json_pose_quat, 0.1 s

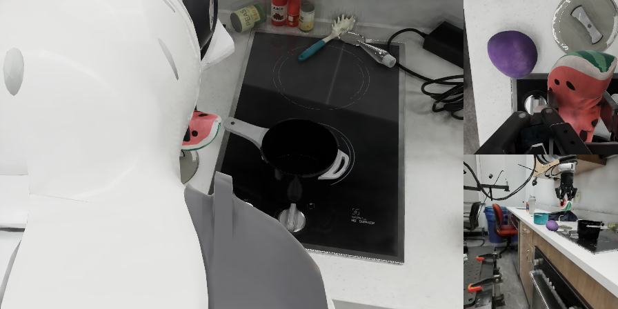R 611 118 163, 7 0 -100, 100 2 7, 42. Camera 70 -61 755, 63 14 -76, 18 -98 -3
{"arm": {"position": [0.611, 0.118, 0.163], "rotation": [0.025, 0.699, 0.714, 0.023], "gripper": 0.042}}

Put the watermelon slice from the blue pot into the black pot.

{"arm": {"position": [0.623, 0.080, 0.163], "rotation": [0.020, 0.681, 0.732, 0.016], "gripper": 0.025}}
